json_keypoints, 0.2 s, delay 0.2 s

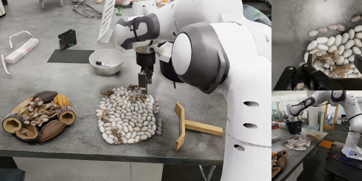R 633 144 83, -17 -8 -98, -95 28 14, 79. Camera -124 199 717, 76 -1 -65, 0 -100 1
{"arm": {"points": [653.2, 153.0, 200.7, 679.8, 129.9, 75.7, 585.4, 157.4, 90.0]}}

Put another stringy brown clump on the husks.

{"arm": {"points": [660.3, 153.1, 198.4, 689.3, 132.3, 73.4, 593.4, 158.2, 87.0]}}
